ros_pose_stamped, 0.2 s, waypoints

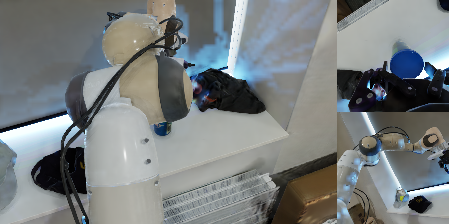R 708 -206 207, 0 0 -100, 35 94 0, 88. Camera -185 1 907, 73 -19 -66, -25 -97 0
pose: {position: {x: 0.7083, y: -0.2057, z: 0.2071}, orientation: {x: -0.176, y: -0.984, z: 0.001, w: 0.002}}
gripper: {position: 0.0876}

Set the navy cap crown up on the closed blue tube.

pose: {position: {x: 0.7147, y: -0.2053, z: 0.2375}, orientation: {x: -0.176, y: -0.984, z: -0.006, w: -0.019}}
